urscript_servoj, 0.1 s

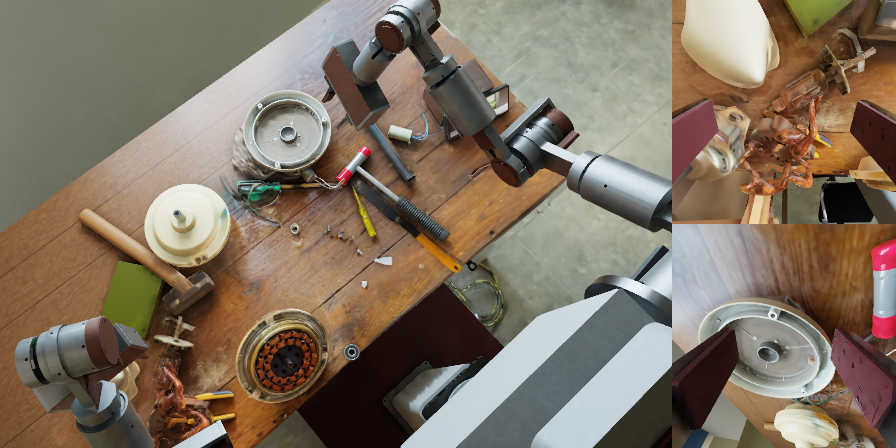R joints 146 -91 -93 -61 15 103 108, 629 -208 117, 22 23 -95, -96 20 -18, 58. L joints -122 -86 105 -110 -18 140 -25, 471 430 175, -1 1 -100, 1 -100 -1, 84. Camera 206 153 1206, 21 -18 -96, -65 -76 0
servoj([2.5556, -1.5838, -1.6280, -1.0678, 0.2672, 1.7995, 1.8910]) # right
rq_move(80) # right
servoj([-2.1338, -1.4927, 1.8410, -1.9181, -0.3072, 2.4384, -0.4319]) # left
rq_move(0) # left

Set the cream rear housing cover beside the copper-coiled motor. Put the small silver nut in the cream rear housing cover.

servoj([2.5963, -1.6105, -1.6613, -0.9444, 0.2902, 1.7071, 2.0840]) # right
rq_move(83) # right
servoj([-2.1330, -1.4973, 1.8443, -1.9158, -0.3058, 2.4368, -0.4345]) # left
